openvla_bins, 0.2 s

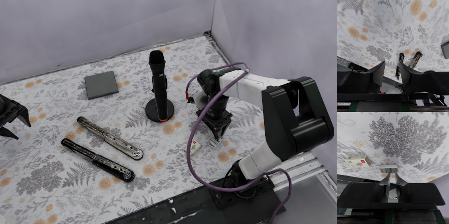R 174 76 790, 0 58 81, 76 -53 38, 14. L -456 53 688, -13 52 85, 42 -74 52, 46. Camera 729, -1 -58 -82

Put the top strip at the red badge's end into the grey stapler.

128 128 128 128 128 128 36 128 128 128 128 128 128 131
